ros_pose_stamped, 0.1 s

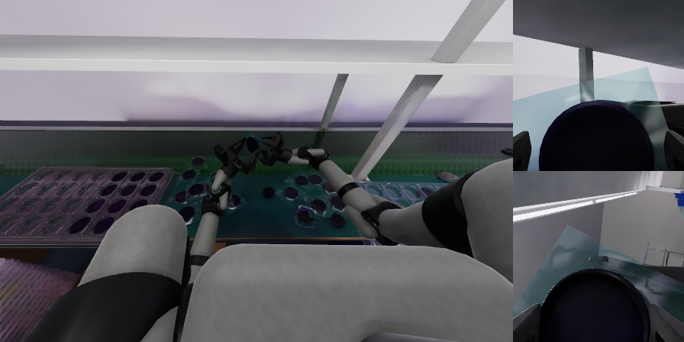R 518 61 219, 7 94 34, 8 33 -94, 60. L 505 79 226, 57 -65 50, -73 -68 -4, 76. Base. Camera 65 60 556, 69 0 -72, 1 -100 1
right_pose: {position: {x: 0.5178, y: 0.0614, z: 0.2187}, orientation: {x: -0.574, y: 0.007, z: -0.054, w: 0.817}}
right_gripper: {position: 0.0602}
left_pose: {position: {x: 0.5046, y: 0.0788, z: 0.2262}, orientation: {x: 0.451, y: -0.216, z: 0.797, w: 0.338}}
left_gripper: {position: 0.0759}
base: {forward: 0.0000, left: 0.0000, turn_left: 0.000}

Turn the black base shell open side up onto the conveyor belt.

right_pose: {position: {x: 0.5249, y: 0.0566, z: 0.2135}, orientation: {x: -0.607, y: -0.003, z: -0.068, w: 0.792}}
right_gripper: {position: 0.0539}
left_pose: {position: {x: 0.4944, y: 0.0895, z: 0.2370}, orientation: {x: 0.460, y: -0.221, z: 0.793, w: 0.332}}
left_gripper: {position: 0.0767}
base: {forward: 0.0000, left: 0.0000, turn_left: -0.001}
